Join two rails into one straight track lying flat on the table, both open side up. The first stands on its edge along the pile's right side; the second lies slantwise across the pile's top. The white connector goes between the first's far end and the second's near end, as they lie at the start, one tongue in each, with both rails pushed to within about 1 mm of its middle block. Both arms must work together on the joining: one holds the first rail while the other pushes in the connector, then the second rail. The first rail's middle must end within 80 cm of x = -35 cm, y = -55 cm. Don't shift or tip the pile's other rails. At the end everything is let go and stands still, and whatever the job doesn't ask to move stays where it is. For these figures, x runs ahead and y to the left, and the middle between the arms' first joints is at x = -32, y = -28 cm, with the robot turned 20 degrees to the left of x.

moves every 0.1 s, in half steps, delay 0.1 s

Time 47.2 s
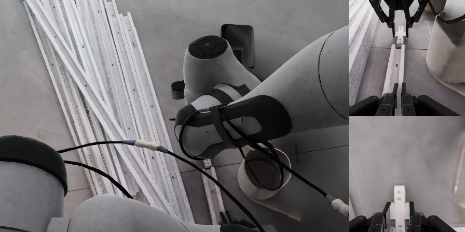C565 R520718332505599484598499520033e572568280 L531716292483560578598500521009e462587259

R495498490 L500504502
R493498493 L500504502
R491498495 L498504502
R491498495 L498504502494500499491
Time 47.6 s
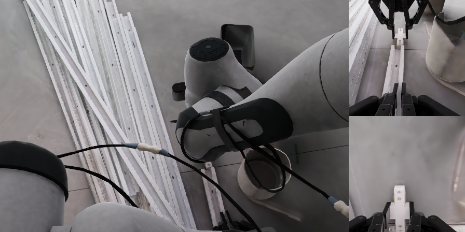C565 R520718331505599484598498521033e572568279 L531716292484559579598500520009e462587257

R491498495 L498504502
R493498495 L498504502
R493498495 L498504502
R496498496 L498504502
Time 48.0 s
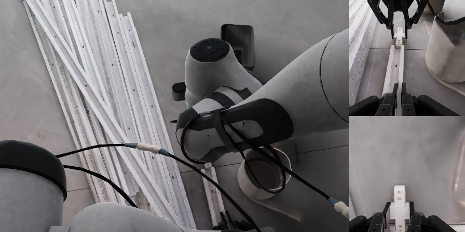C565 R520717331504599485598499520033e572567279 L531716292484560579598500520009e462587257

R496500496 L498504502
L498504502
L498504502
L498504502
